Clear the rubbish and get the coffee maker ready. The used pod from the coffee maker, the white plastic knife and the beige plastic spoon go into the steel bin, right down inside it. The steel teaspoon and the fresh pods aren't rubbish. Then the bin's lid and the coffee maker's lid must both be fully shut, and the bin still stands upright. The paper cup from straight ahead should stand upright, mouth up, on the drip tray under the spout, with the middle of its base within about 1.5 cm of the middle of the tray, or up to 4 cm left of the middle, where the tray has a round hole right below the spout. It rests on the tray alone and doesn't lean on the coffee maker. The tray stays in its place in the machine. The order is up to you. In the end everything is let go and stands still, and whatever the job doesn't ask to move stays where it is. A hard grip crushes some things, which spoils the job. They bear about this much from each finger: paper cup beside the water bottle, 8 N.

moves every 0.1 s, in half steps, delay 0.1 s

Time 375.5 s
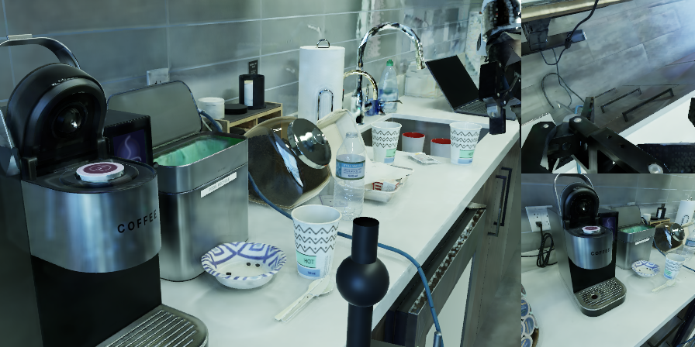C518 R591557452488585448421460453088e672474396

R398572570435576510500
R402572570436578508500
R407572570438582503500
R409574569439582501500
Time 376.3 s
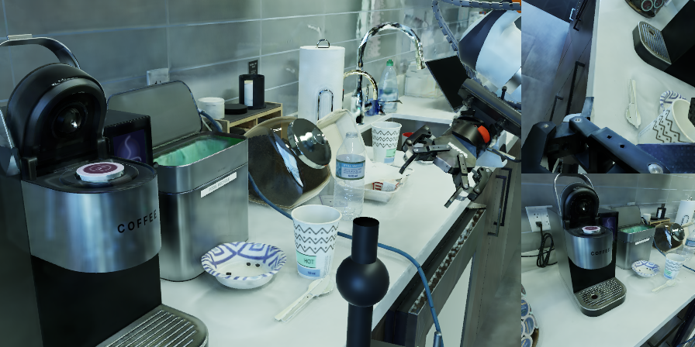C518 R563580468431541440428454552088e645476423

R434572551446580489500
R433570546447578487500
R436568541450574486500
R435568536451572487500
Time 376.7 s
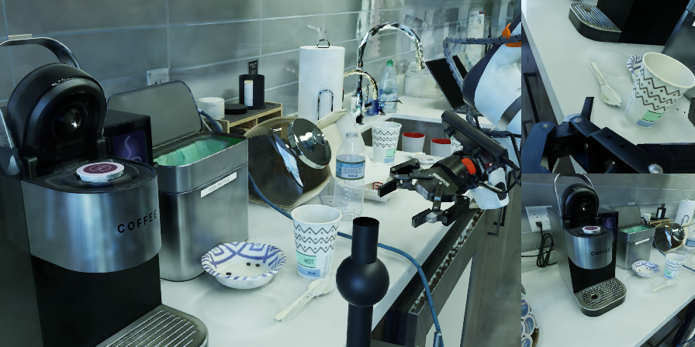C518 R553591476412530464456475586088e638479428

R445560529456564486500
R453554526461556489500
R466540520470542490500
R476528516477530493500
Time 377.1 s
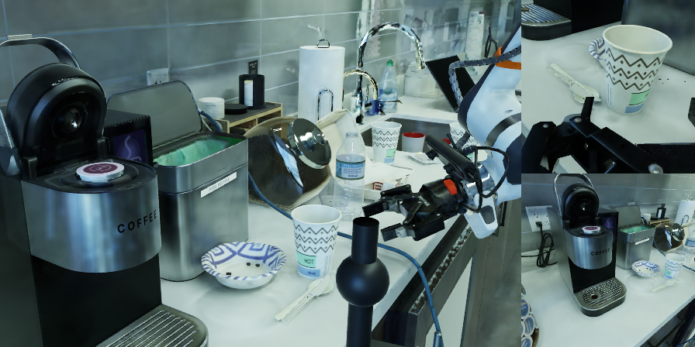C518 R545600481405530487485495599088e633481428

R487516512484520496500
R494508510491512496500
R496504505493508497500
R497502503494506498500
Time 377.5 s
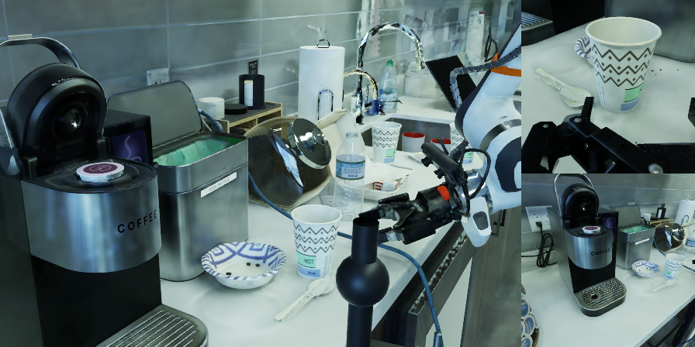C518 R543603482405531494494501600088e631481429

R497502503494506498500
R497502503497504497500
R496502500
R496500498
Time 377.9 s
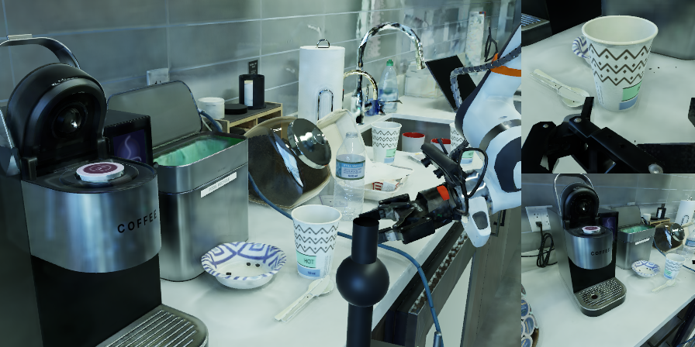C518 R543603483405531495495503600088e631481428

R496498500
R497496501
R499496502
R499494502
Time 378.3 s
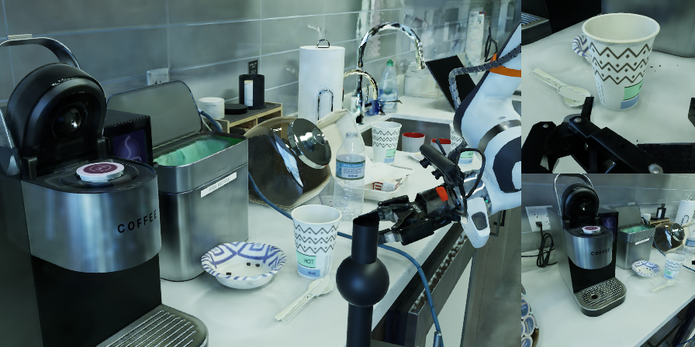C518 R543604482405532495496504600088e631481428

R499494502
R499494502
hold
hold
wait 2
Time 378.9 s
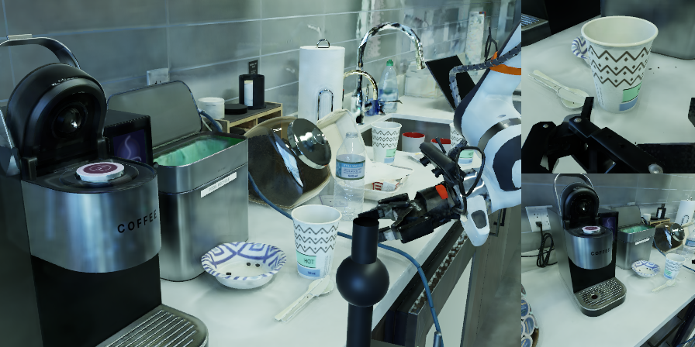C518 R542603483405532495496503600088e631481428

hold
R478510495498496499500
R455516493497492501500
R435522489499488502500
R422532490500484500500
R421534492502484501500
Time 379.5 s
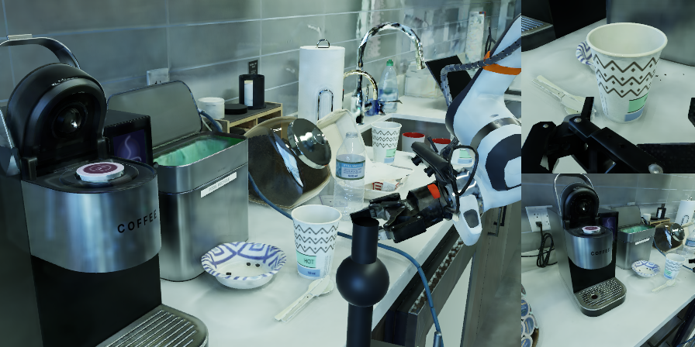C518 R537602481405531492493503600088e629482428

R424534495502486501500
R431530495501488503500
R437526496501490503500
R447522498501492503500
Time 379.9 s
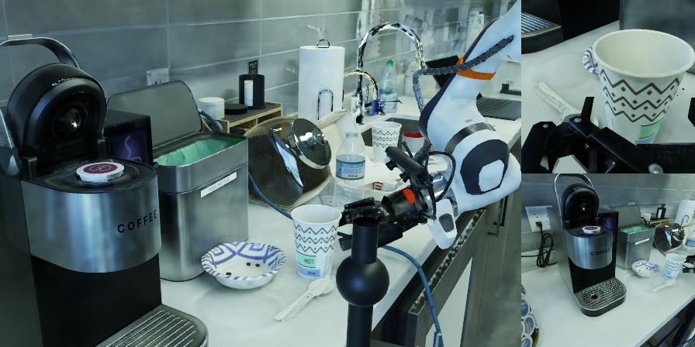C518 R527604478406531485485502599088e623485430

R455520499501492503500
R463518500501494503500
R468516500501494503500
R478516502
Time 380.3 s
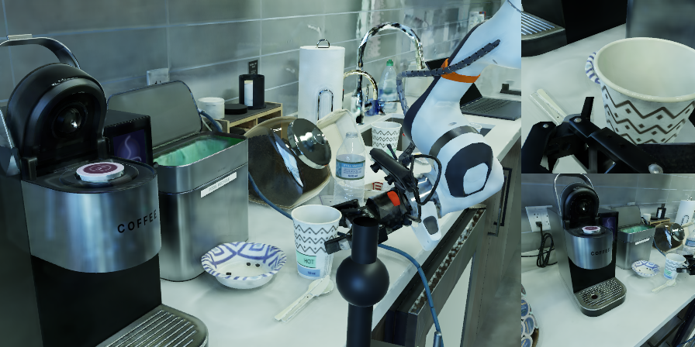C518 R520605477406530482482501598088e620487431

R486516503
R492516503
R496516505
R497514503
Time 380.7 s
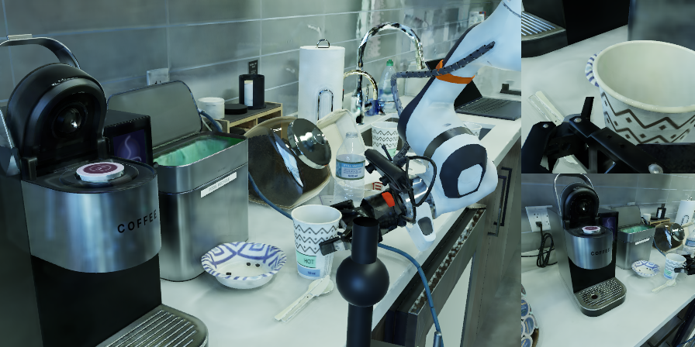C518 R518605476406530481481501598088e619488431

R497508503
hold
hold
R502496501
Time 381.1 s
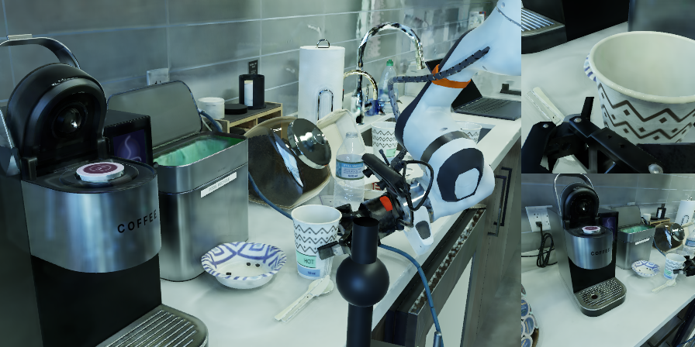C518 R518607477407530481480501598088e617490432

R504496502
R504496502
R504496502
R506498502
R506498502
R504498502
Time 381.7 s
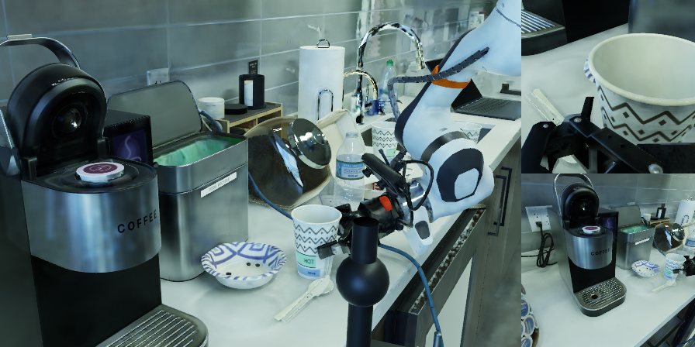C518 R518607477406529481480501598088e617490433

hold
hold
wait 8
R502498496500500500489
R501498498500500500489
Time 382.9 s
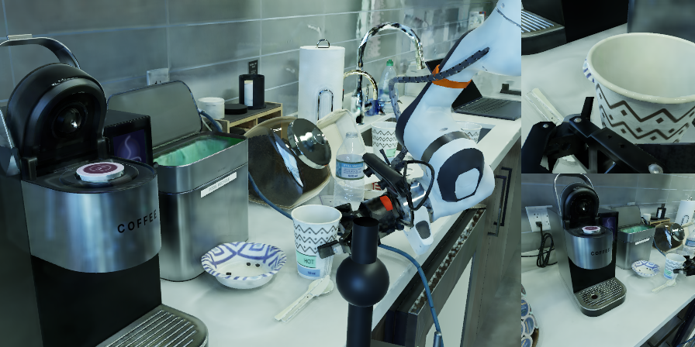C518 R518607477406529481480501598087e617490433

R501498498500500500490
hold
hold
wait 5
R500484500
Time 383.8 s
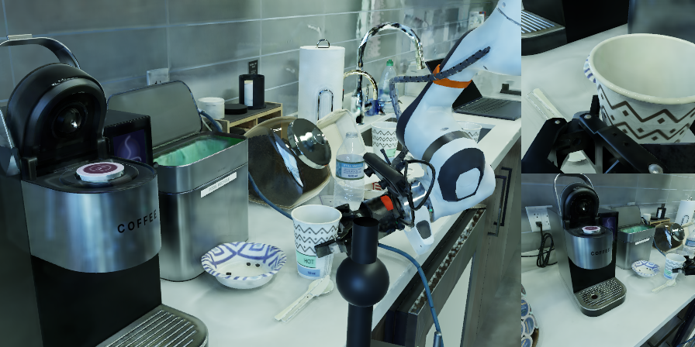C518 R518607477406529481480501598076e618489432

R500468500
R501448498
R502436494
R500432485
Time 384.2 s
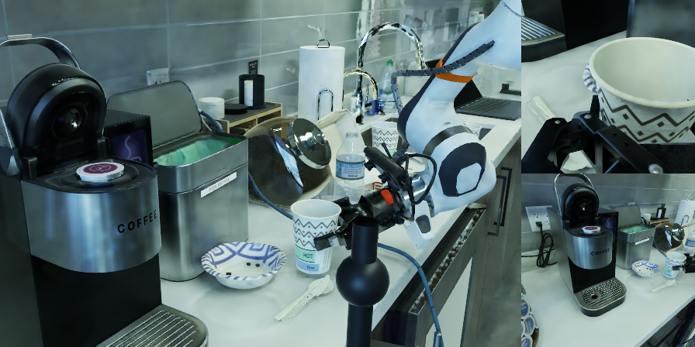C518 R517602477406527481480499598076e619488431

R498432473499500493500
R484452444497498492500
R472472421497496490500
R453490388497496490500
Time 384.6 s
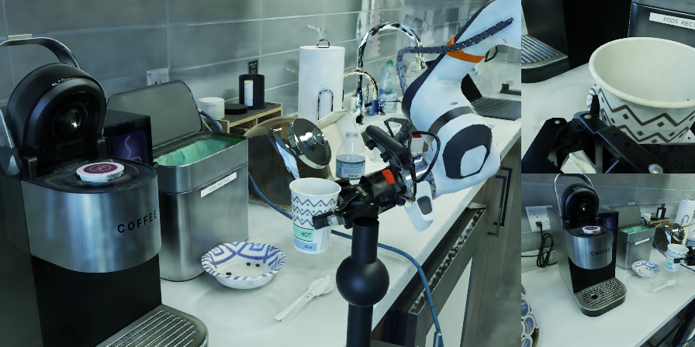C518 R516592474405526482481498598076e625483426

R437500368497498492500
R425504357497498492500
R420506353499498491500
R415506359501498492500
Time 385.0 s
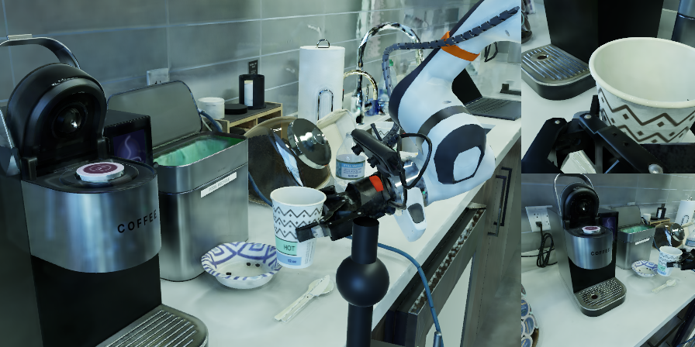C518 R508590457406526479479500598076e625481421

R413506365501498492500
R403506374503496493500
R393508381504496491500
R383512385502496490500
